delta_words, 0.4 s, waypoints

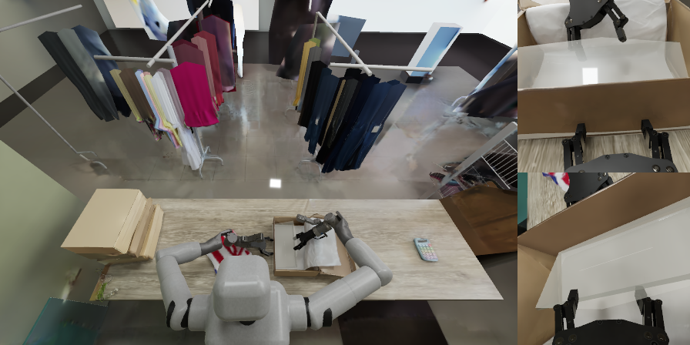R 223 1138 394, -72 65 -24, 14 47 87, 72. L 89 1175 386, 93 38 -2, -2 0 -100, 72. Camera 1214, 1 78 63, 100 -1 0

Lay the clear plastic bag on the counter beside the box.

R left 18 up 12 away 2 tipnear 7 cw 15 tipright 2 close 1 L tipleft 1 open 1
